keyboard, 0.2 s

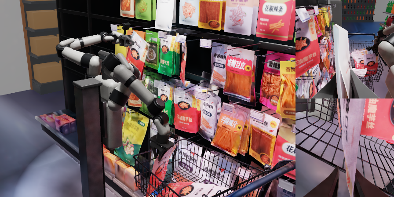R 48 791 1369, -18 98 5, 80 18 -58, 18. L -83 393 2075, 62 6 -78, -78 0 -62, 14. Base. Camera 1768, 0 34 94, 100 0 0

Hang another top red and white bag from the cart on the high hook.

R> a13 f3 w2 i8 e2 l8 L> x14
